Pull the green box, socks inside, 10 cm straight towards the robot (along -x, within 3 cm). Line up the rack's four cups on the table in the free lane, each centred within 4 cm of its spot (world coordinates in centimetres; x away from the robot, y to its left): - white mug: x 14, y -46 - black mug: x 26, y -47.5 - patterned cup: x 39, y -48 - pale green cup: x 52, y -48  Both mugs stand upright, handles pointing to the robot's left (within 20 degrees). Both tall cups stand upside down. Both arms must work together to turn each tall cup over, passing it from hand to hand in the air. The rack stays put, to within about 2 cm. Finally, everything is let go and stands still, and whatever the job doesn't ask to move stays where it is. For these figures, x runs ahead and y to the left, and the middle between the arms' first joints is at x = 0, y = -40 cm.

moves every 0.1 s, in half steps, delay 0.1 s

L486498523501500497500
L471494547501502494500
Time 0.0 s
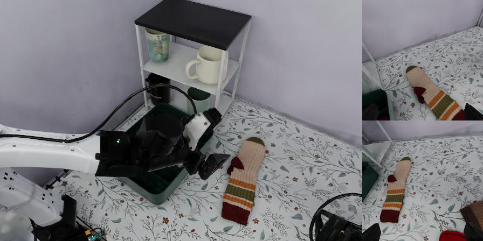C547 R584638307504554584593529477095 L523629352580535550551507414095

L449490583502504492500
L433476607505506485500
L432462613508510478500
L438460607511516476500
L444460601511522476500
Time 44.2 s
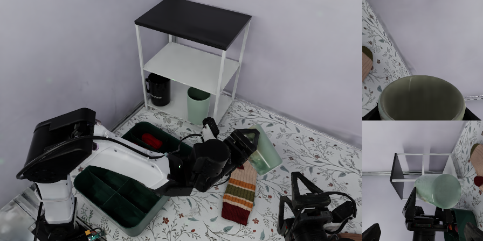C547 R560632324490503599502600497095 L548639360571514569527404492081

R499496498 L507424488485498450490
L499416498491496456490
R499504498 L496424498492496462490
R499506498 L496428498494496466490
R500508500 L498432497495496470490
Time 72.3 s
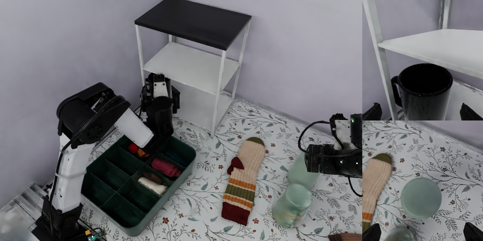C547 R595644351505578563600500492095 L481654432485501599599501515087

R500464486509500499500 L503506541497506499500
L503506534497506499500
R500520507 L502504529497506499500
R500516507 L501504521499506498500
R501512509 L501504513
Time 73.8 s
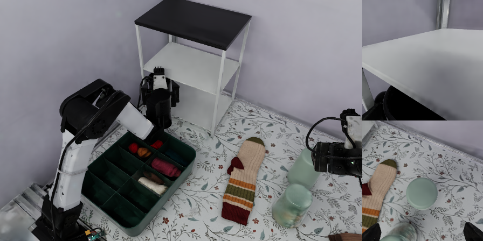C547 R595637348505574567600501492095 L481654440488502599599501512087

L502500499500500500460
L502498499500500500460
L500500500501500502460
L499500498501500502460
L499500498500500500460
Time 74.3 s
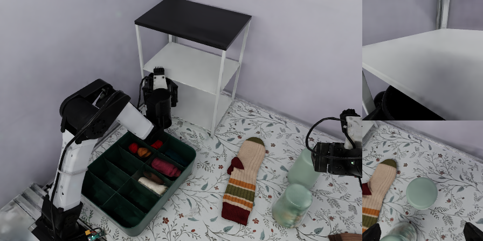C547 R595637348505575566600501492095 L481654440488502599599501512077

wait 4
L509490499501510502490
L519480500501522502490
L527472497501536502490
L536466493501550502490
L535462473500550500490
L537458457502550499490
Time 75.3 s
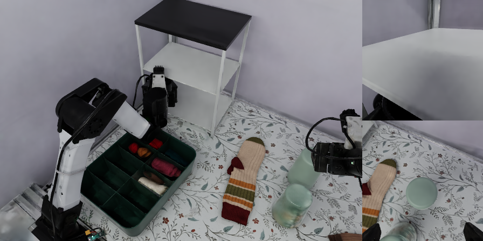C547 R595637348505575566600500492095 L482654441500503600600502500077

L528458437503538498490
L517456427505526497490
L506456417508516495490
L497456411510508493490
L496456402510506493490
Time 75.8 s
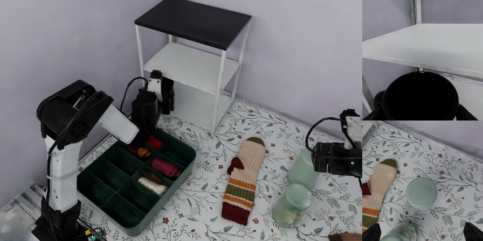C547 R595637348505575566600500492095 L483654430516507598599503484076

L493454400512504492490
L489438409512502492490
L485424422513498491490
L489392443515498490490
L490358459517496486490
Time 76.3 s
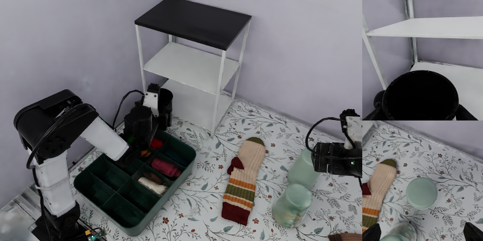C547 R595637348505575566600500492095 L482654414521511597597506479076

L511344457520508483490
L529350448518518484490
L567384426515538483490
L596412409514556484490
L619428392514570481490
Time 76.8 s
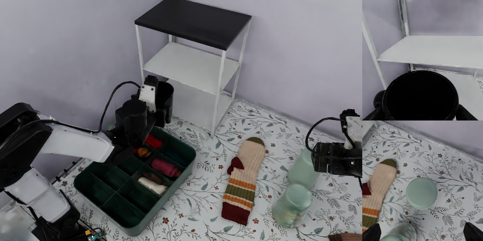C547 R595637348505575566600500492095 L485639404529509595595505470076

L624438379513578480490
L623440370515580479490
L621438367514582477490
L620432365514582474490
L618430362515580471490
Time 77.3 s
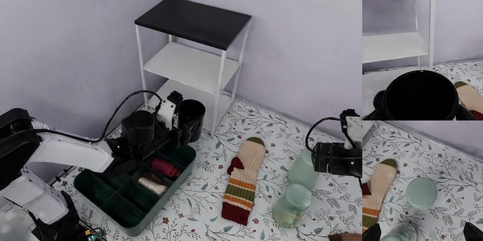C547 R595637348505575566600500492095 L508640384568512572573503431076

L616434359514578470490
L616434356513576468490
L613438351511572469490
L611438347511570469490
L607426345511564462490
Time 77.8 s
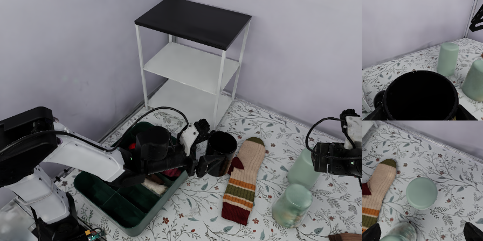C547 R595637348505575566600500492095 L527647358592517535536500407076

L603414346511558457490
L597416344510554456490
L592422340506550458490
L588428345504548459490
L586432349503544460490
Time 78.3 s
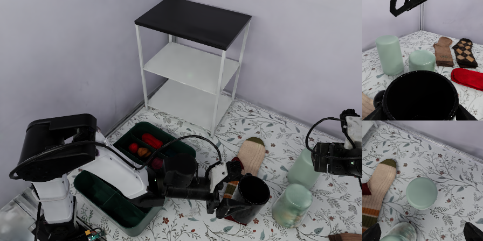C547 R595637348505575566600500492095 L544656329598519501501498400076

L572436375502536458490
L559440403500528460490
R495500482493500500500 L539444442499518458490
R490504466487502501500 L523458466499512462490
R483508437478502502500 L512468482500506467490
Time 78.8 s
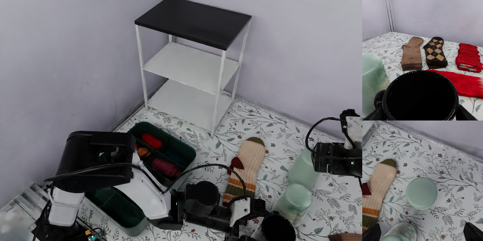C547 R595637347505575566600500492095 L555661310597515482482498402076

R477506413469504503500 L507478486499504472490
R475502395464506504500 L506484487499504477490
R475498388464506504500 L504492488500504481490
R475504383462506503500 L502494489499504487490
R475512380460508504500 L502498489499504491490
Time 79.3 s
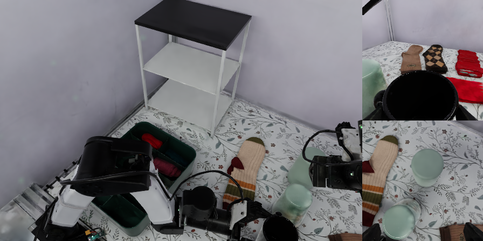C547 R590638335504585553600500492095 L556662309598505481481499402076

R476516382457508504500 L501502487498504494490
R477518379457508504500 L501504487
R479516378457508504500 L501504487500504496517
R479516375457508504500 L502504489499502498517
R466512407463508502500 L481494493500502500516
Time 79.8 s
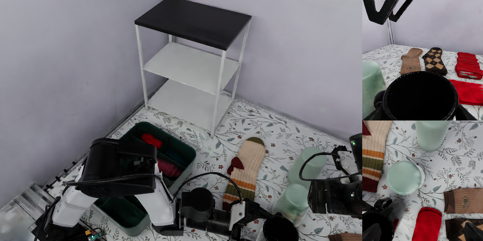C547 R585641317503594534599501490095 L556663309598502481481500402083

R453514438471506502500 L463476498
R430520465475506502500 L428454511501500502500
R415524483478506502500 L403426520501496502500
R410534494477506501500 L382396543502486511500
R414542491474508500500 L373392561504478521500
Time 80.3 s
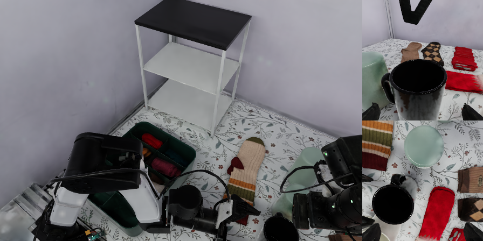C547 R572642309501598522600501490095 L546660311598506481481499402091

R436546489474508500500 L361410573505470537500
R457546485474510500500 L356438579505466552500
R482550483469508501500 L396504560503472553500
R494554483468508502500 L437564536502482551500
R500542486475506502500 L475590516500492545500
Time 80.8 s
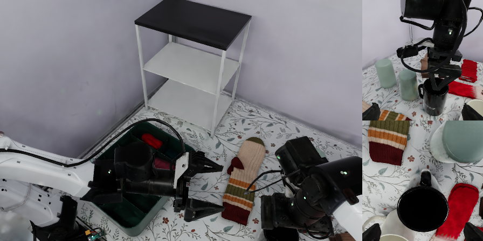C547 R559650310501599512599500490095 L523631322599510496496500400091

R502528482479506501500 L492576510502496532500
R505512482487504501500 L494538509504496517500
R506506484488504500500 L495506508505496504500
R507506486488504500500 L497502507
R507506486488504500500 L497498507
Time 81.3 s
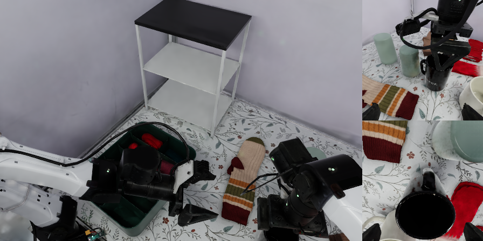C547 R559654309500600506599500489095 L521643323596528498499499400091

R507506488489504502500 L498494504
R506506494493504500500 L498494501
R504504495 L500494500
L500494500
L500496500
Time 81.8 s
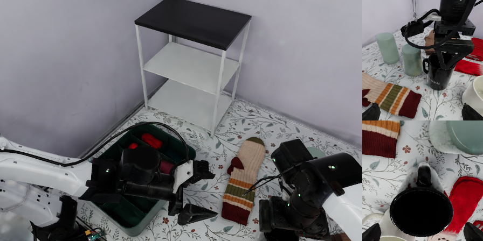C547 R560654308500600502599500487095 L521643324596528500500500400091

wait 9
R498510504498500501500
R498520504
R498532504496500500500
R498542504494500502500
R499556498491500501500
R500566496491500501500
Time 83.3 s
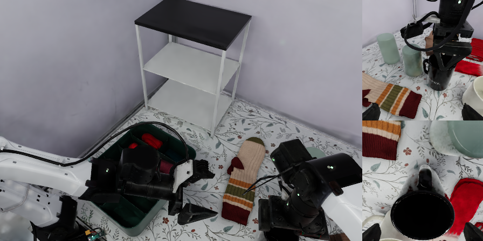C547 R559656309500600502599500487095 L520642324596528500500500400091

R501564497493498500500
R500556500
R499542503
R500536500
R501526497
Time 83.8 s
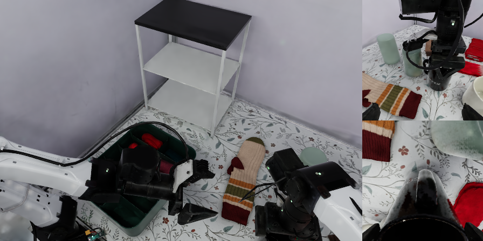C547 R559664309500600500599500487095 L521642324596527500500500400091

R501522497
R501516494496500500460
R502516492496500500460
R502516492496500500460
R502516492496500500460
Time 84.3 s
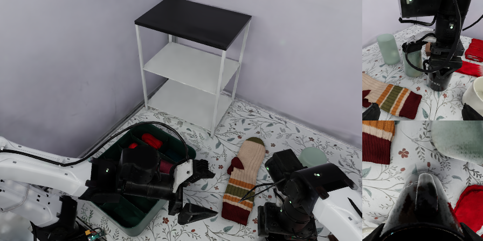C547 R559665309500600501599500487080 L521642324596527500500500400091

R502516492496498500460
R502516492496498500460
R502504492
R502492492
R502484492494492499490
R502474492494482499490
